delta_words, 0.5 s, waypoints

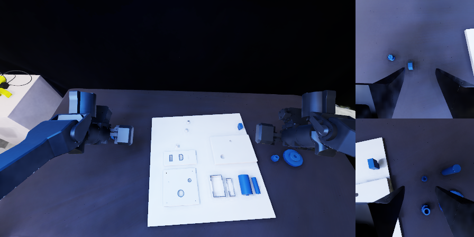R 340 482 231, 7 91 40, 98 0 -17, 52. L -241 485 253, 0 89 46, 100 3 -6, 52. Camera 548, -1 84 55, 100 1 0

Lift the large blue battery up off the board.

R left 122 down 2 near 147 tipaway 3 ccw 9 close 1 L right 0 close 1
